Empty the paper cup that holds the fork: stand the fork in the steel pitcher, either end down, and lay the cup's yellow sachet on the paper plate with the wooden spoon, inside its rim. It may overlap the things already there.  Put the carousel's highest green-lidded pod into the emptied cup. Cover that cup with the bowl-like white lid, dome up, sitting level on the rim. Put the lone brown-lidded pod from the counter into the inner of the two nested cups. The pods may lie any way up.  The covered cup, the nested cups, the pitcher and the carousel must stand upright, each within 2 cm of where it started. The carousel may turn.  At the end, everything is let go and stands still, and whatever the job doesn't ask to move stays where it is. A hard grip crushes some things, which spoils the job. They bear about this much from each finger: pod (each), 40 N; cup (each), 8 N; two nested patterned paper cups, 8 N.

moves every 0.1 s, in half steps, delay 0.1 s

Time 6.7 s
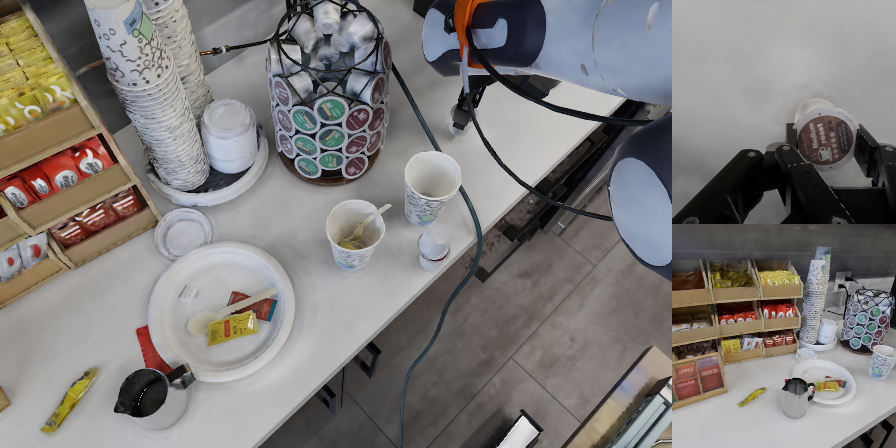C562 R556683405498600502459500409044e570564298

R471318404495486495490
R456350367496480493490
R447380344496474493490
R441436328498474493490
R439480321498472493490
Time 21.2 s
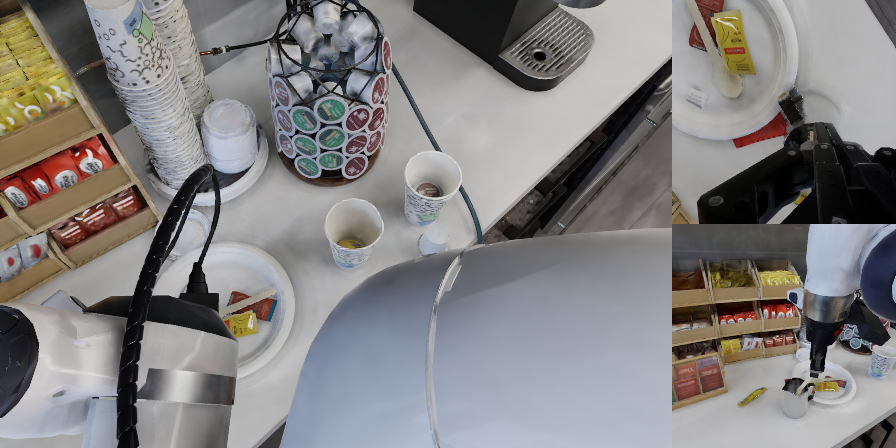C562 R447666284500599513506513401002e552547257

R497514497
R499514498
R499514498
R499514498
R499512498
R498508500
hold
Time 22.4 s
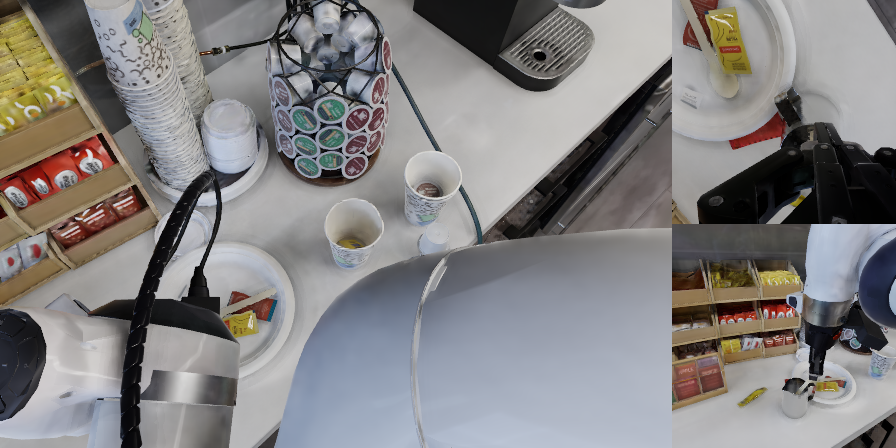C562 R446668284499599512506512401003e551548257

R500498500500500500529
R500498500500500500520
R500498500500500500510
hold
hold
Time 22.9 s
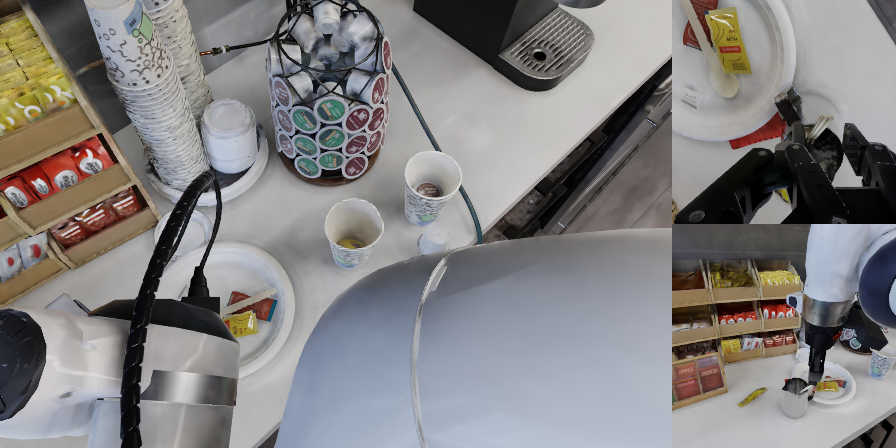C562 R446668284499599512506512401034e551548257

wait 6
R512468511
R525438525500502500500
R560418557496524499500
R598408583493544496500
R630424606487570495500
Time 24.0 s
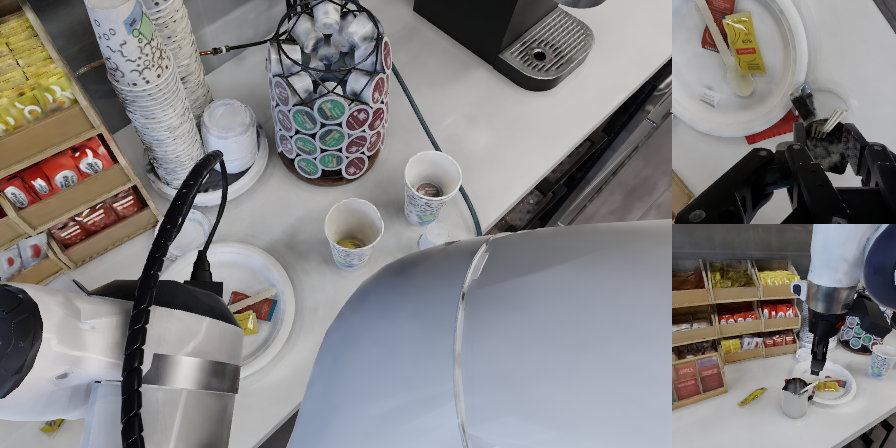C562 R448661289499599513500513401033e555545257

R646444614485586496500
R653470612482596497500
R652488607480600497500
R649506603480602497500
R645516602478604496500
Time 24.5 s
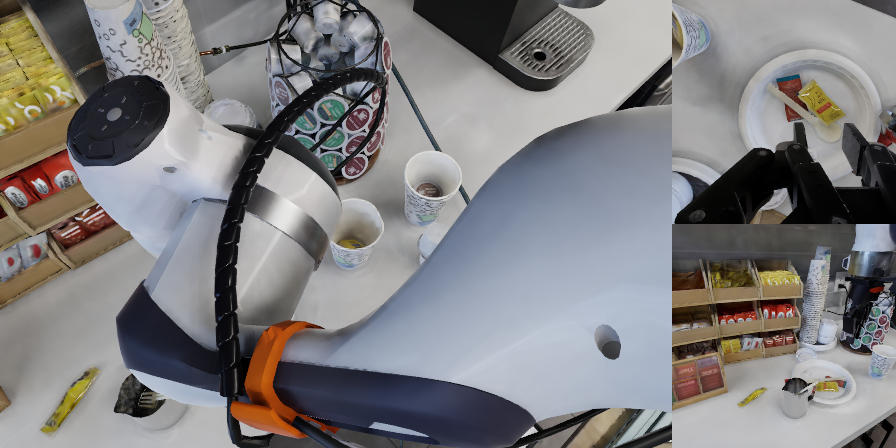C562 R472651315504600505448507415033e566541257

R640530598478604496500
R634542597478604498500
R618562586480596499500
R604582578482588499500
R573594554486562498500
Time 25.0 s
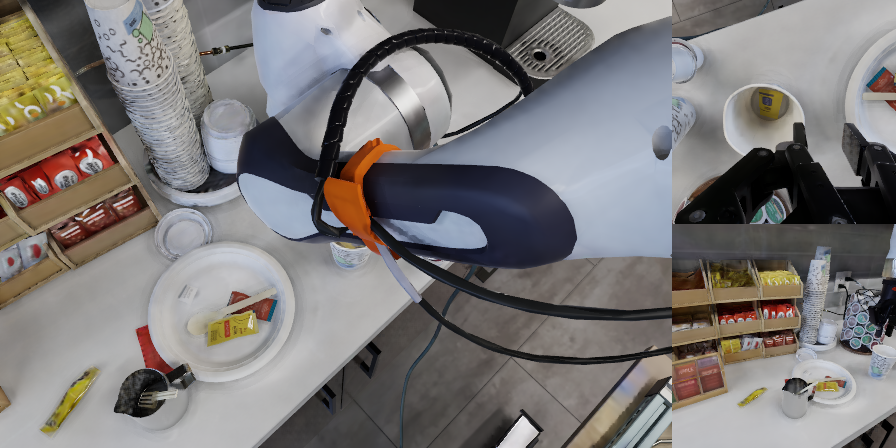C562 R498656337504600493407501464033e571541262

R544602536490540499500
R516586517491522502500
R503566503493512502500
R497540497495506503500
R495522497497504503500
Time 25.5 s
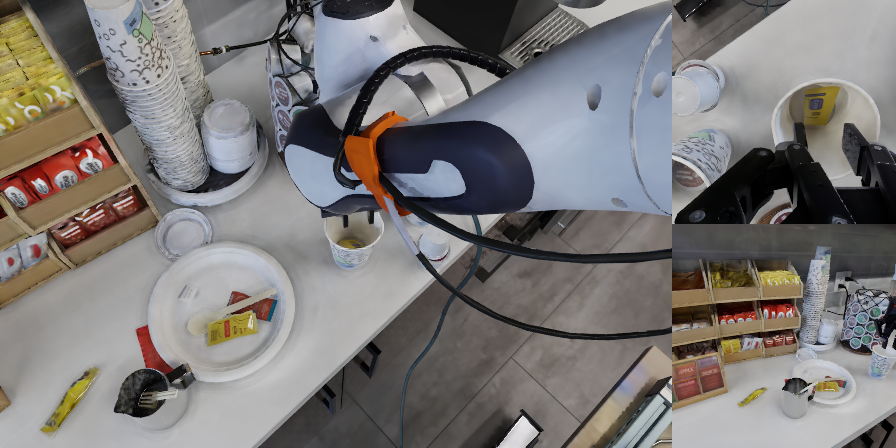C562 R507670344504599488401502484033e568544270

R495510497
R495508495
R495508495
R496508493
R497508495
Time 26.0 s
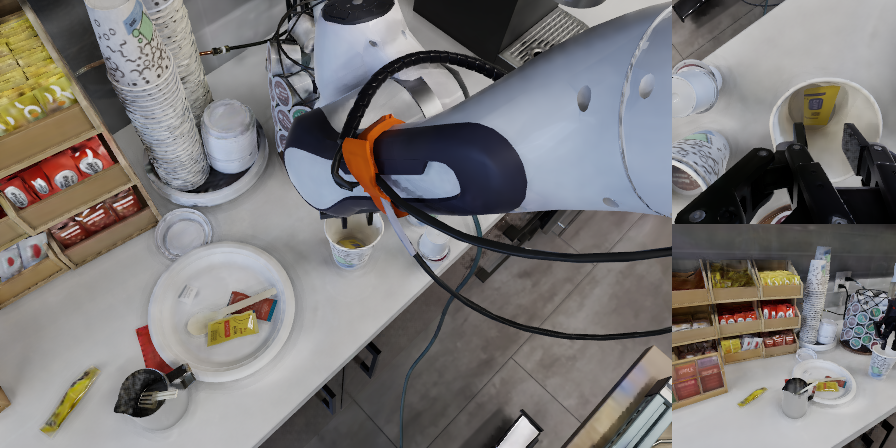C562 R507671345503599487401501485033e567545270

R499508496
R499508496
R499504498
hold
hold
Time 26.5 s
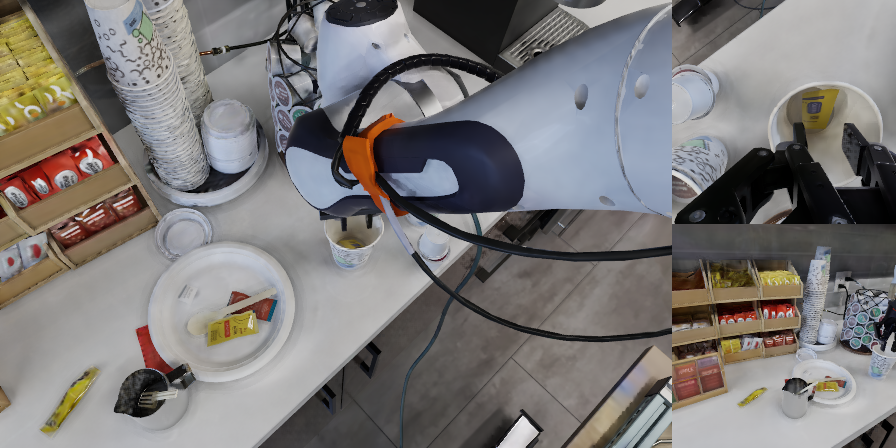C562 R507672344502599486401500487033e567545271

hold
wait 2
R500512500
R499526498
R499546496
R498560493
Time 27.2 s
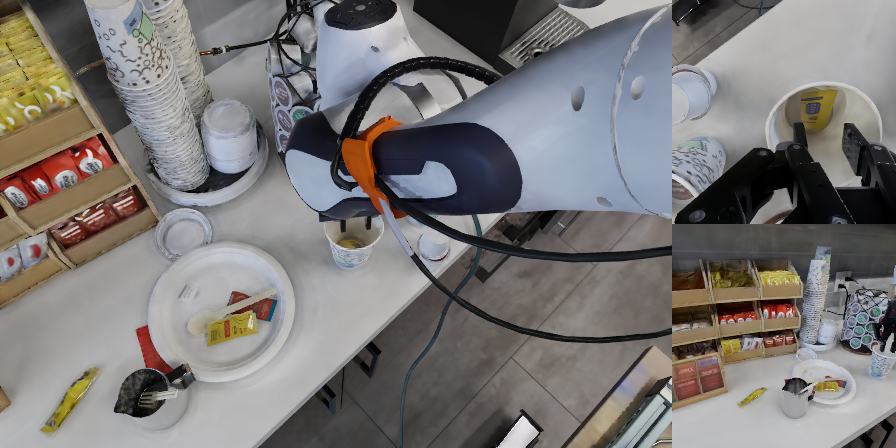C562 R506673344502599487401500487033e567545271

R499558489
R501548488
R502528486
R502512486
R501502490
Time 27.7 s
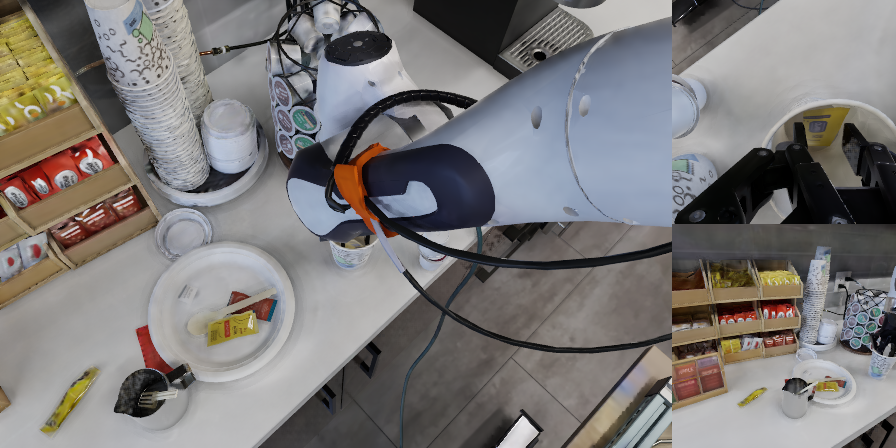C562 R506682342502599486401500487033e564548274

R500498492
R501498494
R501498494
R501498494
R501496496
R501496496
R501496496
R501496496
R501496496
R500496498
hold
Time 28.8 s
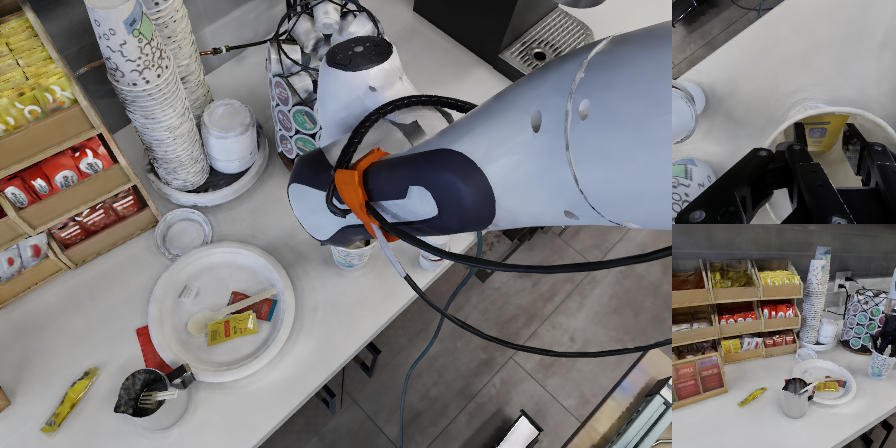C562 R506683341502599486401500486033e564547274

hold
hold
hold
hold
R502500500500502500487
R502500500500502500487
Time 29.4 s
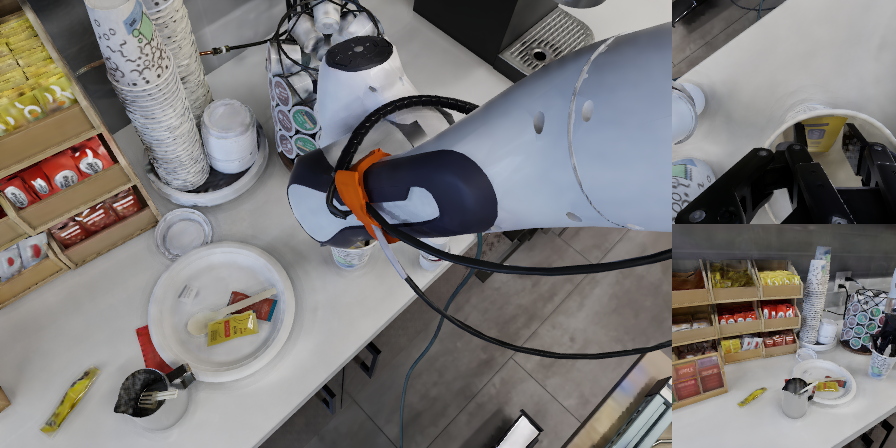C562 R506682341502599486401500486032e565547273

R502500500500502500489
R502500500500500500493
R500500500500500500494
R500500500500500500494
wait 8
R500486500
R500472498
R502436492
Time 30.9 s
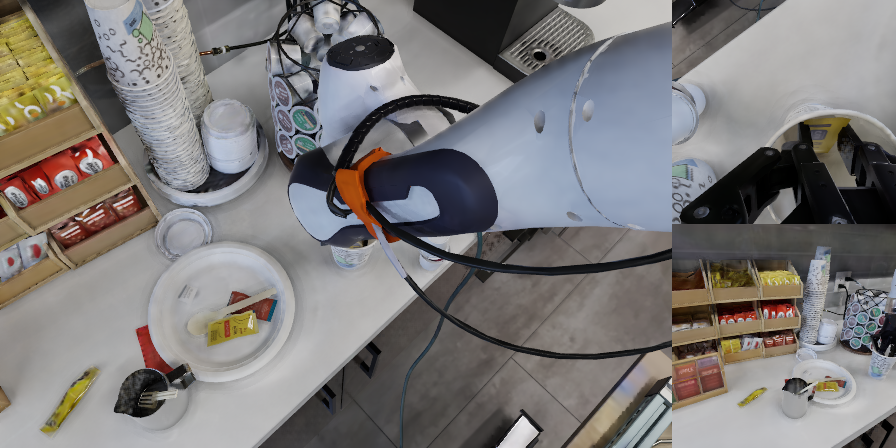C562 R506682341501599486401500487026e565547273

R504404485
R496368466508498500490
R486346451520496501490
R441374431542494505490
R402410415563492506490
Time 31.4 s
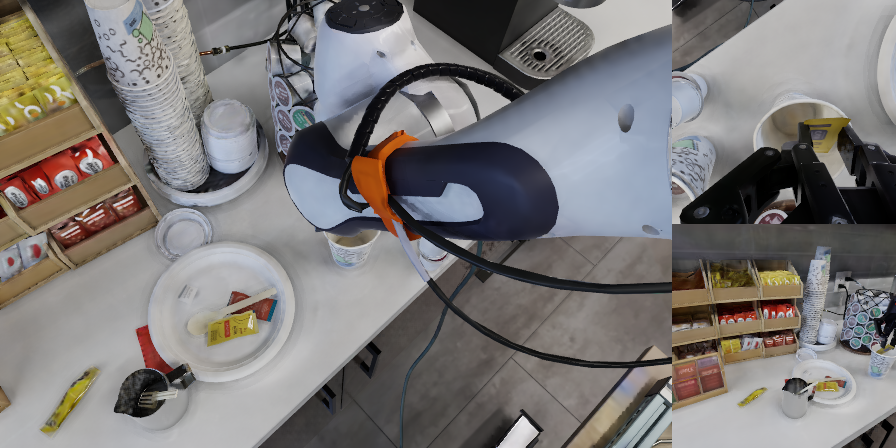C562 R503664339498600493401497484026e571541264

R365470414576490511490
R357516422575490513490
R389534442555492512490
R410556466545494511490
R428556492534496511490
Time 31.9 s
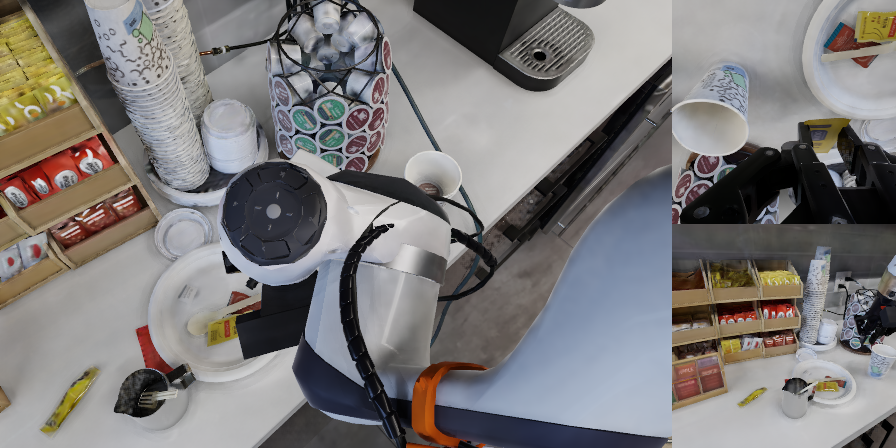C562 R481658324491593534403500475026e574538253

R420570498539498510490
R420566496534498511490
R410600495527498509490
R407632499518500509490
R423646511511502505490
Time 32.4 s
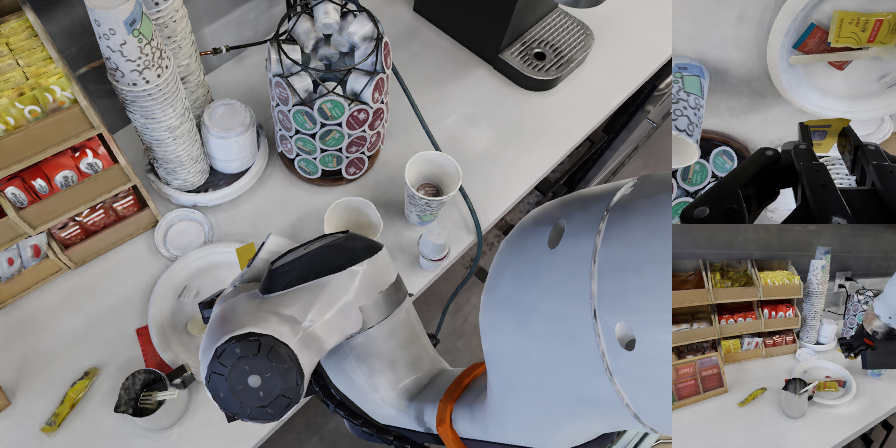C562 R471670319485584552404501471026e564542258

R439650519508504502490
R452614527508504502490
R461576529507504504490
R466536528507504504490
R471512525507502504490
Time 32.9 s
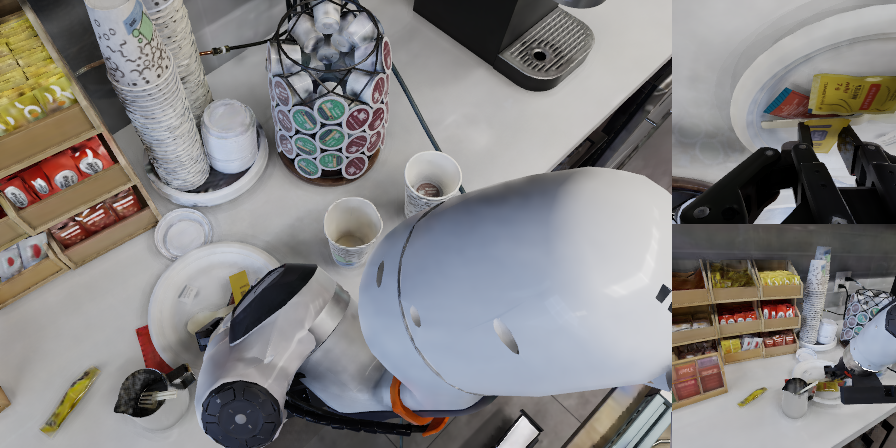C562 R465692318485583553404501471026e549552266

R474502522507502504490
R479500519507502504490
R481502518507502504490
R483504518507502504490
R485506517506502501490
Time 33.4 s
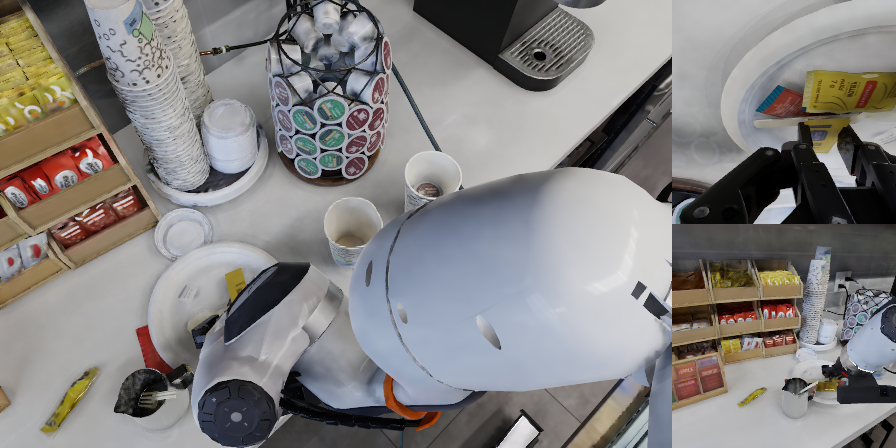C562 R464692319484583554404500471026e547553267

R489506512
R492506506
R498502501
hold
hold
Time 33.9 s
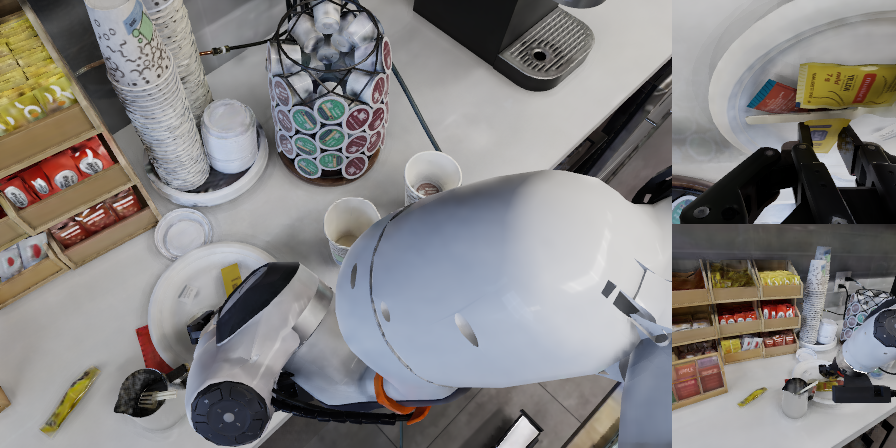C562 R462693321484581556404500472026e546555267

R502496499
R502496499
R502496499
R502496499
R502496499
R502496499
R502496499
R502496499500500500516
R502496499500500500516
R502498499500500500516
R502498499500500500508
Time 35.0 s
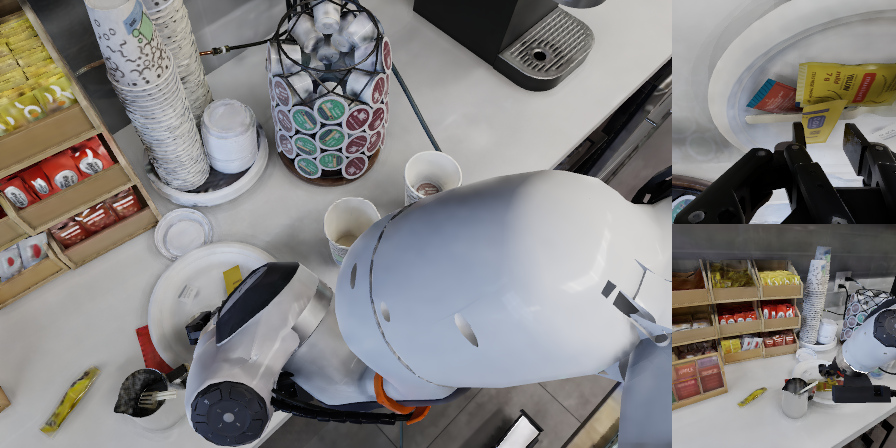C562 R461693321484581556404500472038e546555267

R505500497
R505500497
R505500497
R505500497
hold
hold
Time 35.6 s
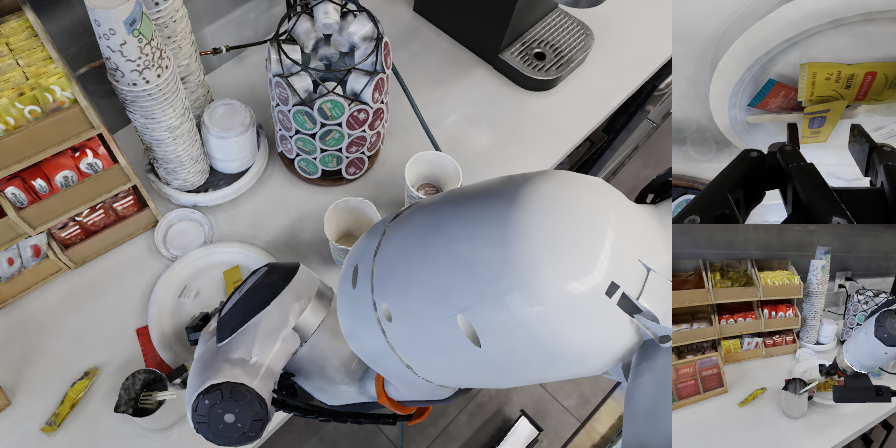C562 R462693321484581556404500472042e546555267

hold
R500480500
R500460502
R505412503500500500520
R511372505499500498520
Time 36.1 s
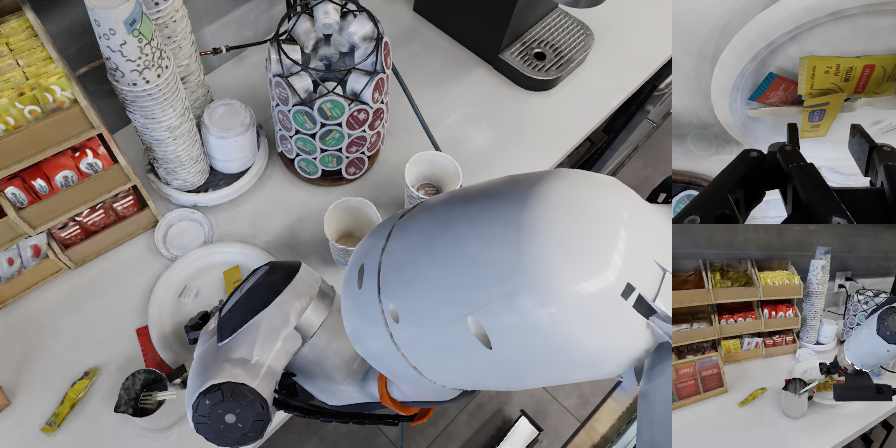C562 R462690321483581556404499472043e548553266

R532338512500500498518
R552320522502500499508
R583326540518504501500
R604336552531508502500
R622364571545512503500
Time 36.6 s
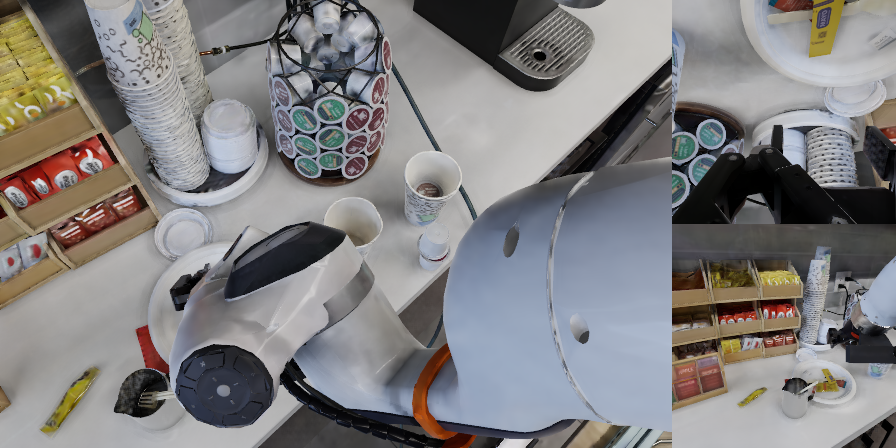C562 R466661326483577561403499475062e564542258

R631386585554514508500
R631420610557516511500
R626444628559518513500
R604476640557518513500
R582502645555516512500
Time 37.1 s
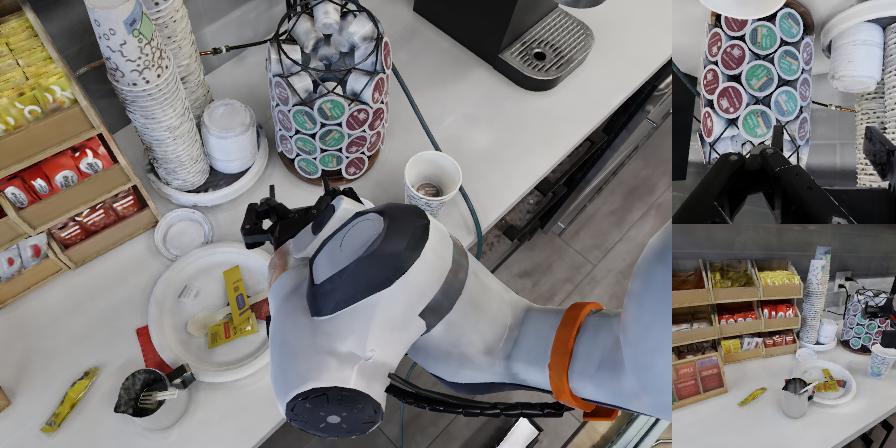C562 R490641345488548587401503484062e578536250

R545524631541512510500
R517542618527508507500
R497544592515504504500
R485538573508502502500
R483530551
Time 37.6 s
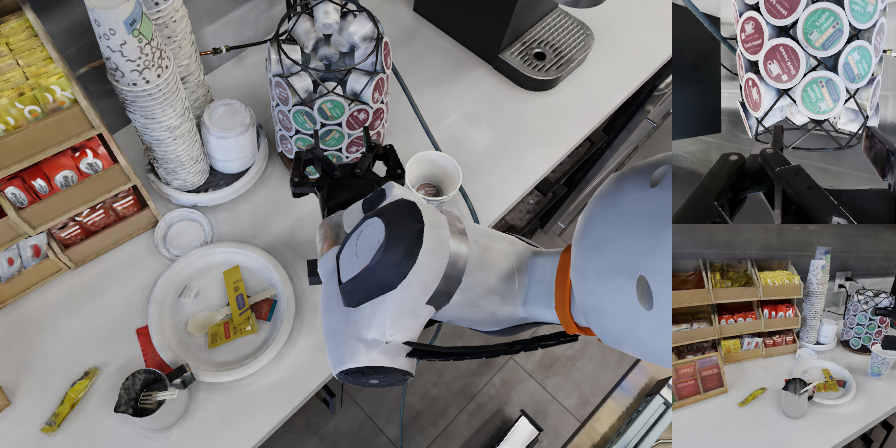C562 R501642365492525597400501492062e572539257

R483522535
R485516525
R489514520
R491514518
R491516518
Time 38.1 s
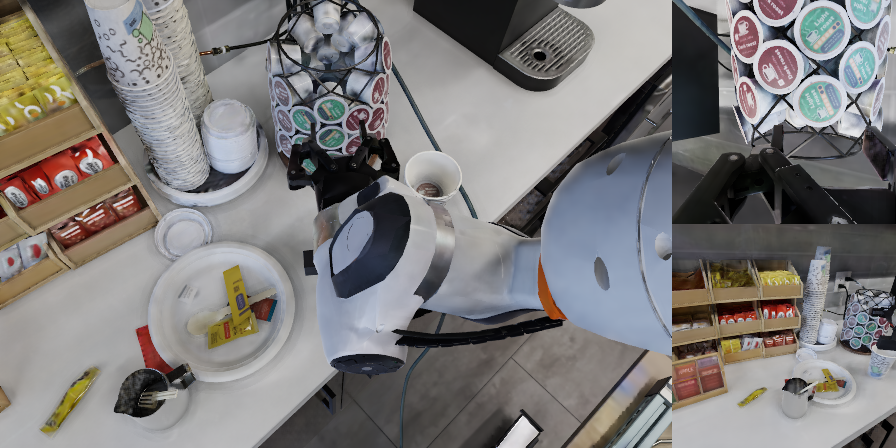C562 R500643368492523597400500492062e569540260

R494516517
R495514513
R496510507
R497506503
hold
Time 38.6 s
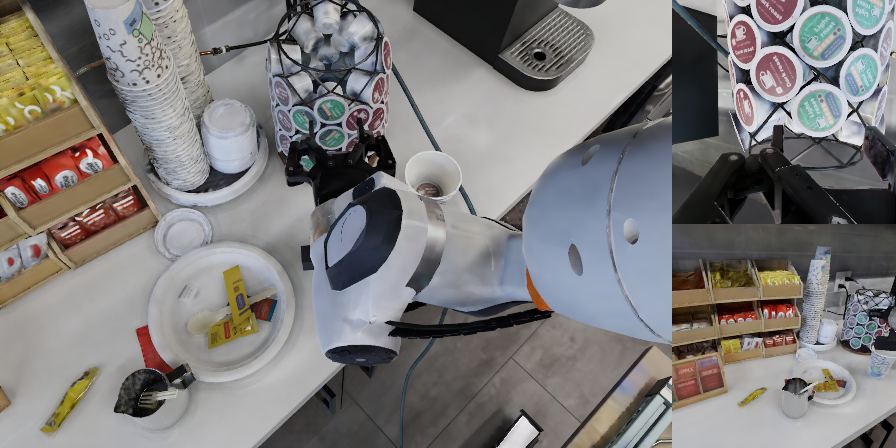C562 R499645371493524597400501492062e567541262

hold
hold
R501498496
R501496496
R501496496
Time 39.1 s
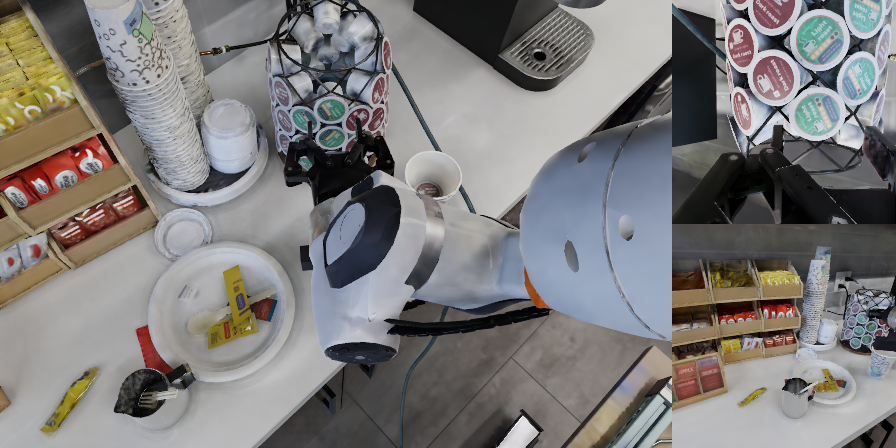C562 R498646371492525597400501492062e567542262

R503496497
R503496497
R503496497
R499498512
R497502526502502500500
R495506542
R490512553
R488520553
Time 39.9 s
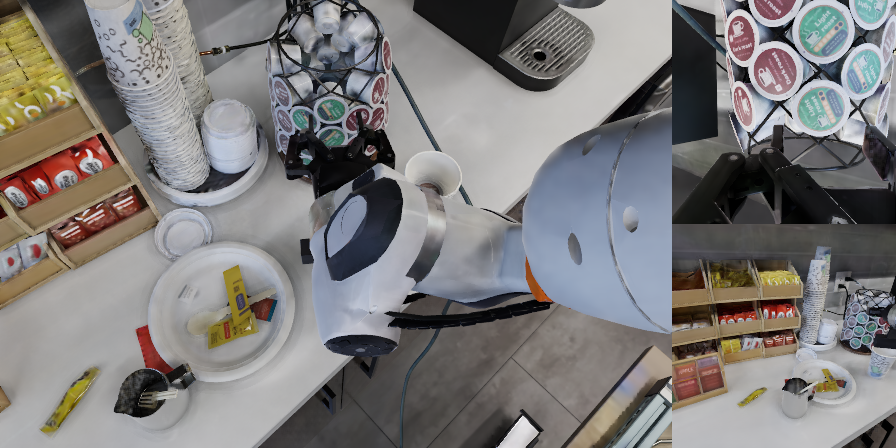C562 R499645373493524597400500492062e567542263

R488524548
R488526538
R488524532
R488520522
R488516515
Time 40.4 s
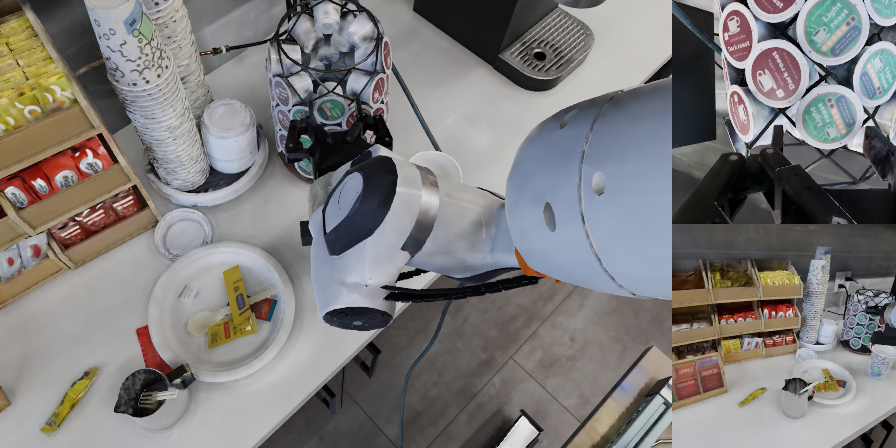C562 R498646380493524597400500493062e565544266

R489514510
R492514508
R492514506
R492514506
R494514507
R495510505
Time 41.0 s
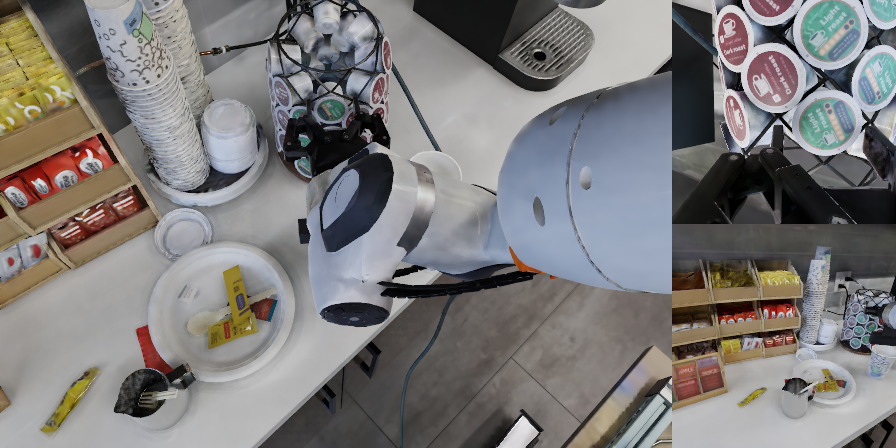C562 R498647381493524597400500493062e564545267

R497506503
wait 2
R502496499
R502496499
R500496498
R502496499
R502496499
R502496499
R500496498
R502496499500500500480
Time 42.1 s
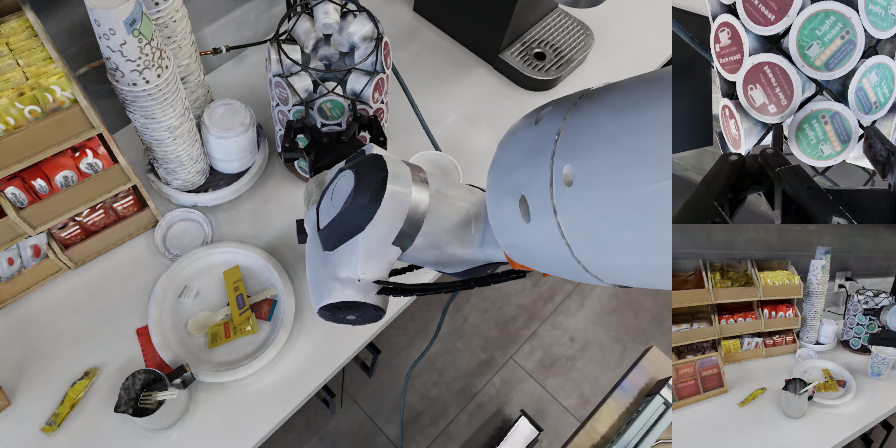C562 R497648382493524597400500493062e563546268

R502496499500500500480
R500496498500500500483
R502498499500500500492
R502498499500500500493
R502498499500500500493
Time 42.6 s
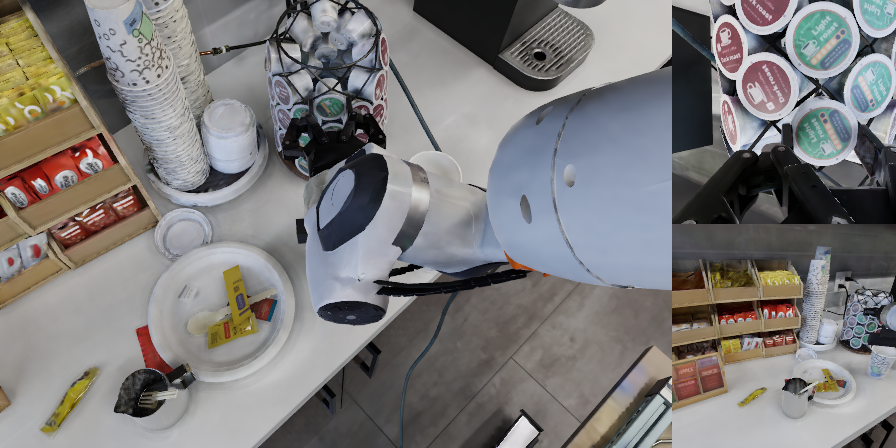C562 R497648382493524597400500493050e563545268

hold
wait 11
R501500490
R501496482
R502490459
R501484440
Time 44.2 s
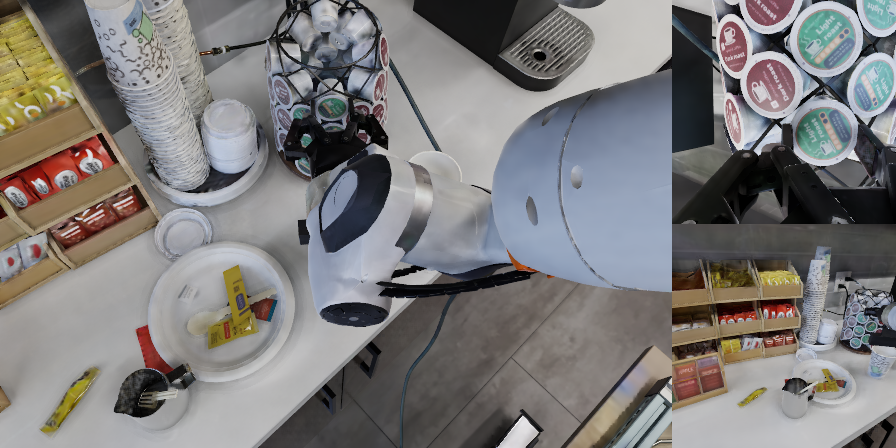C562 R498648381493524597400500493050e564545267

R502478412
R506472390
R511474391474504497490
R516478399446504494490
R521480412423502493490
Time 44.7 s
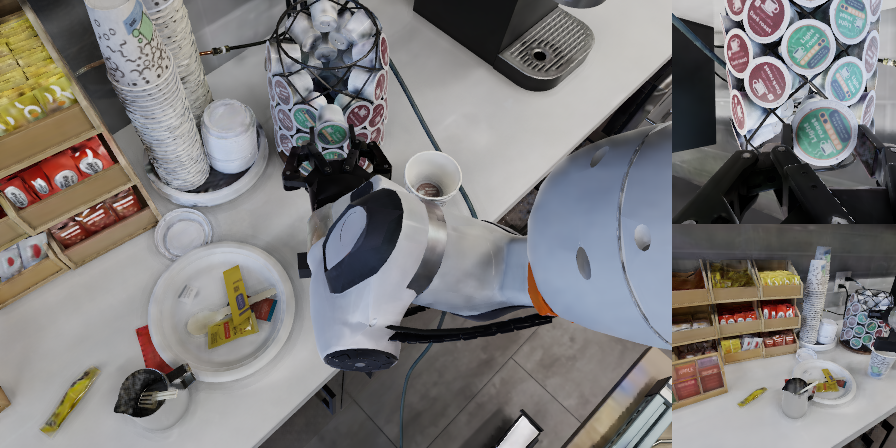C562 R498647366492531595400499492050e570540260

R519476424413500492490
R522486440419498494490
R516496455435496496490
R512510460439496495490
R509516465452494496490
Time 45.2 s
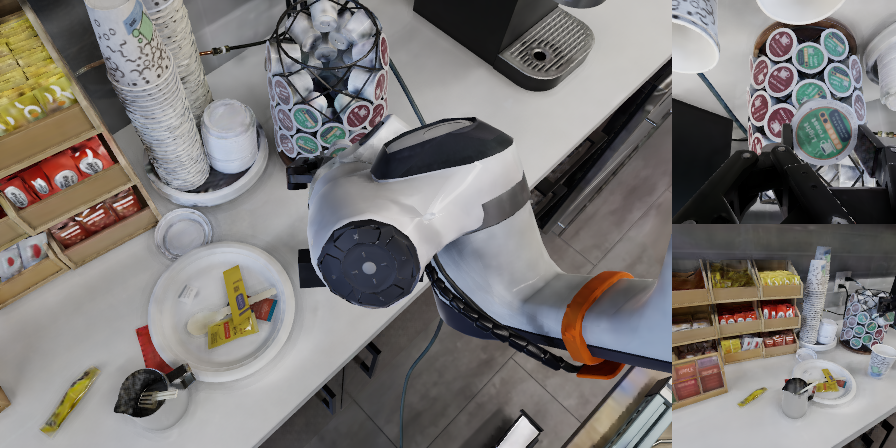C562 R502644354496572570400499495050e582536251

R508526467446494494490
R505526472453494496490
R507532471443496496490
R502526476456496495490
R500534477444496494490
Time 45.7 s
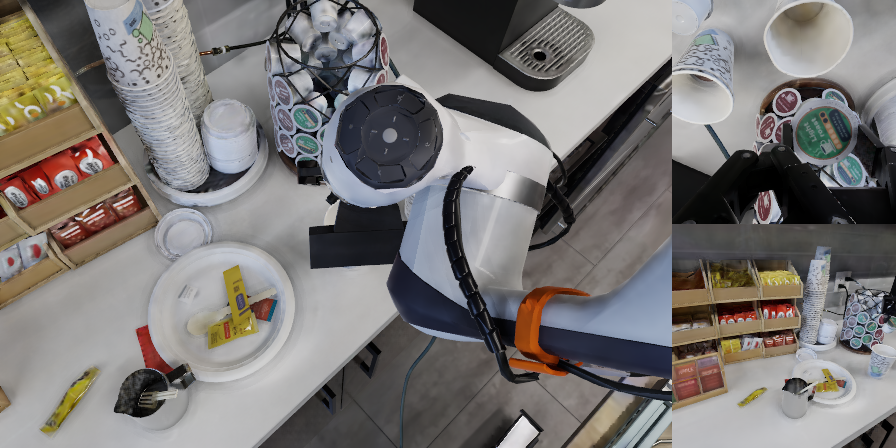C562 R505648349496590544400498495049e584536251

R497544481434496491490
R491554487434494491490
R482558499440494493490
R476556504456494495490
R474554504470494496490
